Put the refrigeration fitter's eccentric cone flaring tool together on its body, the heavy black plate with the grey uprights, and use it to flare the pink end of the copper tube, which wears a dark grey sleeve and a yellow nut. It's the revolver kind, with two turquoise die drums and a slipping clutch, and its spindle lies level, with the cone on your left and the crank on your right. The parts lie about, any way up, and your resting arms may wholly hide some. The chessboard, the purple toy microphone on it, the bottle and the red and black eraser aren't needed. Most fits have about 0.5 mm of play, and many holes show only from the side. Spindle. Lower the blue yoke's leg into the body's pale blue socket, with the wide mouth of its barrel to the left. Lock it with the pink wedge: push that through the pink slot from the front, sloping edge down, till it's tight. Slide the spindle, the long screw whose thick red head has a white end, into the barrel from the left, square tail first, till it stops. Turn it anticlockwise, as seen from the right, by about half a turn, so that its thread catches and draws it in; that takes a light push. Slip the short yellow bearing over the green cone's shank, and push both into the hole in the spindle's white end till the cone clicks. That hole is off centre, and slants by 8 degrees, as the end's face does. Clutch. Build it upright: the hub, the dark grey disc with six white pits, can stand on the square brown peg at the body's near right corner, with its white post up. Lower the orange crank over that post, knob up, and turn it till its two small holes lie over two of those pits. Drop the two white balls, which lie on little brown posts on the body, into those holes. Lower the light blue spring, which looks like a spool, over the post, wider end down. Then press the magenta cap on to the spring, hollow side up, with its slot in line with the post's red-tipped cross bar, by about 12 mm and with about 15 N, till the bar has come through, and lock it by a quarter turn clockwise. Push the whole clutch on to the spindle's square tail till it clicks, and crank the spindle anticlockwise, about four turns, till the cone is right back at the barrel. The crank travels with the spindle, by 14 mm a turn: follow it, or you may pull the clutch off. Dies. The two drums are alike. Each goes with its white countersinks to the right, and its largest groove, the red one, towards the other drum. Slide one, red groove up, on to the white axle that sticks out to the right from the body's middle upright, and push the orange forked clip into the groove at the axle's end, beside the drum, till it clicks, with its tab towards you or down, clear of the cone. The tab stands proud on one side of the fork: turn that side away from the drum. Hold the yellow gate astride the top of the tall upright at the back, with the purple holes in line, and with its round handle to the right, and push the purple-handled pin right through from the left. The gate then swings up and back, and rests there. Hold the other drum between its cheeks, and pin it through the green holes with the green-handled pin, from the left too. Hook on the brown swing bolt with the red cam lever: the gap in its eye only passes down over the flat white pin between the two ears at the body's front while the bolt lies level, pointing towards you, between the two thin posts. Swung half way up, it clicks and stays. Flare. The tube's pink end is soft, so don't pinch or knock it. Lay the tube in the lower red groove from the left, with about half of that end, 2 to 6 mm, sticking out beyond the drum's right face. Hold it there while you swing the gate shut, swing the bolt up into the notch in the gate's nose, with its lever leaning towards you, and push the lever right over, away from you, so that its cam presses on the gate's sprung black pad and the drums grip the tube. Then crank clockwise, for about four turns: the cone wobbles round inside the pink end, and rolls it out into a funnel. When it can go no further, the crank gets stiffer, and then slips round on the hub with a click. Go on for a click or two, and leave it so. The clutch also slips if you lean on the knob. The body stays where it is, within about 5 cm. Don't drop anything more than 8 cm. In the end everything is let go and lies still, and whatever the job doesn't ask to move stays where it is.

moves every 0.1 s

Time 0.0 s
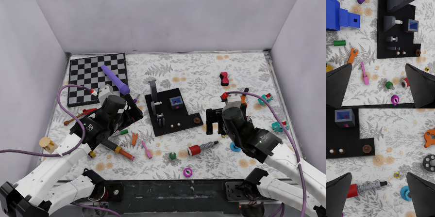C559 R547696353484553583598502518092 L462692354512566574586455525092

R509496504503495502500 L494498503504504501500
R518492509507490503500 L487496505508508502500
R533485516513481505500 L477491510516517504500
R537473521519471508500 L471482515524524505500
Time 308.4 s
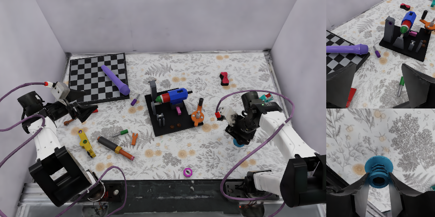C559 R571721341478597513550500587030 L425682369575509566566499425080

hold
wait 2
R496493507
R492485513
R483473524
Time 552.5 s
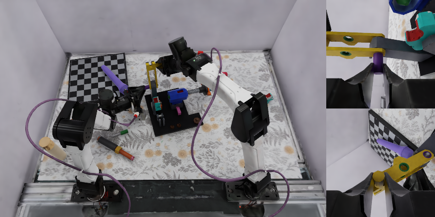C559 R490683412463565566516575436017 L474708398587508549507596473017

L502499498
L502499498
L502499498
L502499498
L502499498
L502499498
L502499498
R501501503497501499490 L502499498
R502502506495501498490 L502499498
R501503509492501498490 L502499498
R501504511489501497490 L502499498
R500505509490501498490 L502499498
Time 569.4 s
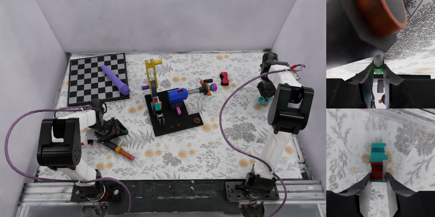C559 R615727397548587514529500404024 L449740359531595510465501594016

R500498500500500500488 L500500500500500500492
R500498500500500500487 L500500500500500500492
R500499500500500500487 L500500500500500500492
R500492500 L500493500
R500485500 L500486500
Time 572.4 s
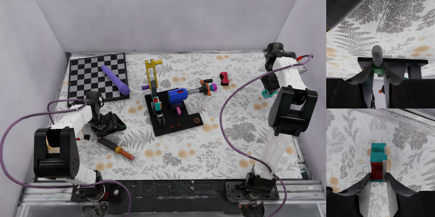C559 R615714398547587516529501404024 L449727359531595510465501594016

R459481496507481492490 L499480500504522507490
R444467497512473489490 L498479497504531509490
R435457501517468486490 L496482492503538512490
R435454504521467484490 L494487488502542514490
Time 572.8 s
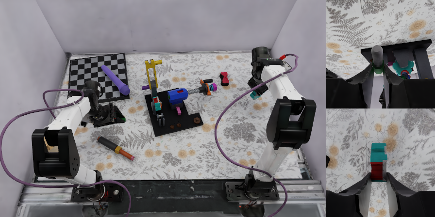C559 R596708393545582534554506416024 L449716363528595513491489599016

R439460504522469483490 L491494486500544515490
R440466504521470482490 L489497485499545515490
R438468504522472482490 L486499487499546515490
R437467506523473483490 L485499488499547515490
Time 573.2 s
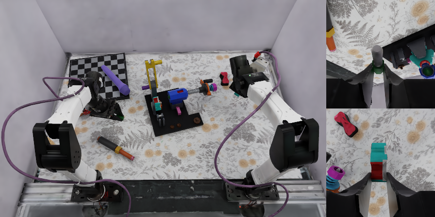C559 R577700391539571559577509437024 L448711362523597508527486595016

R436467505525474484490 L483501489498547514490
R436467505527476486490 L482503491498548514490
R434468504528477487490 L481506493497548514490
R432468504529479489490 L480508494497548513490
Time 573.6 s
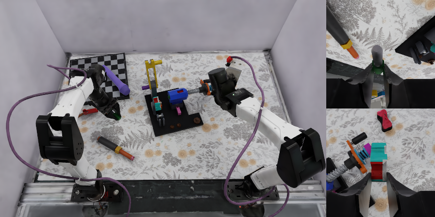C559 R555695389525554581594508466024 L446709362516599503565487575016

R431469504530480491490 L479509496497548513490
R431469503530482493490 L477510498496548512490
R433471502530484495490 L476512501496548512490
R434472502529485497490 L476514503495548511490
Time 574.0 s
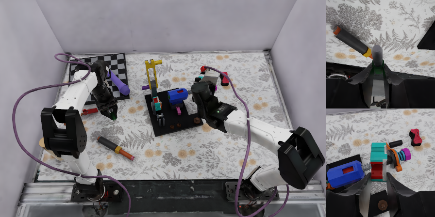C559 R530689387504530595600504495024 L441710363507600498593494536016

R435479501527487498490 L476517505494548511490
R436484499526488499490 L476518507494548511490
R436484497526488501490 L477520509494548510490
R435484496526488503490 L477522511493548510490
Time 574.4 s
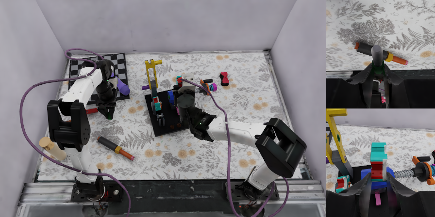C559 R512689386490513599600499510024 L437713365500600495600499500016

R436484494525489506490 L478524514493548509490
R436484493524489507490 L478526517493549509490
R447483498521491509490 L479528520493549508490
R457477505518494511490 L480529523493549508490
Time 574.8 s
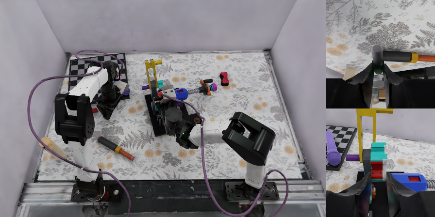C559 R492694384478497597597494522024 L432720369492599490588502453016

R473475514514496511490 L482531524492545507490
R482478520511498510490 L484532523492542507490
R489483515508498508490 L487531518494533506490
R492487510507498506490 L489530514495526506490
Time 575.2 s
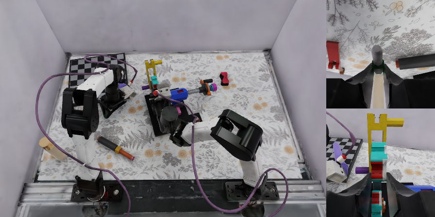C559 R487692388477489597597498523024 L430727375486598488568501427016

R495489506505498504490 L492529509497517505490
R494488503505497504490 L493531503497512505490
R494488503505497504490 L493534498496507505490
R494489503505498504490 L493535495495505505490
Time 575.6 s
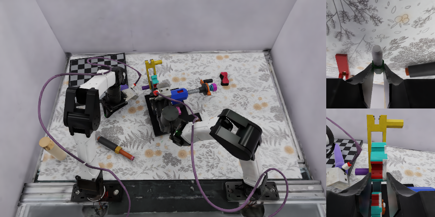C559 R487691389476488596597498524024 L429733378484598491559502419016

R495490503504498504490 L494529494495504504490
R497493502503499503490 L494522493496503504490
R499495500 L494516492496503504490
R500497500 L494513491496503504490
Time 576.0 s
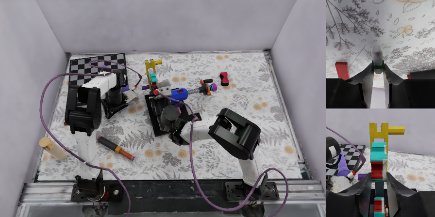C559 R486689389476484596597500525024 L429737379484598491558502419016

L494512491495503504490
L494512490495502505490
L495510491496502504490
L496508493497501503490
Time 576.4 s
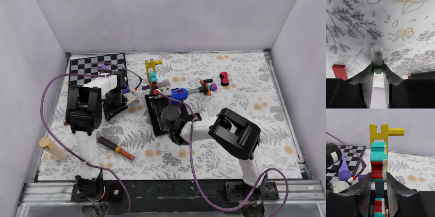C559 R486688389476483596597501525024 L428739378482598490557502418016

L498504497
hold
R500502500
R500502500
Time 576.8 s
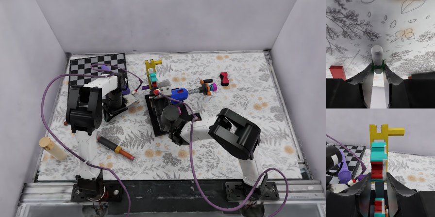C559 R486689389476483596597501525024 L427740377480597488556502417016

hold
hold
hold
hold
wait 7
